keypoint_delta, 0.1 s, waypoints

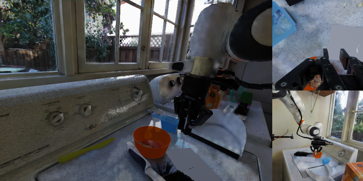R 167 216 371, -9 100 -3, 36 1 -93, 28. Camera 300, 2 26 96, 100 -7 0

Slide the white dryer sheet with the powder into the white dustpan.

R494515496514501510513500500
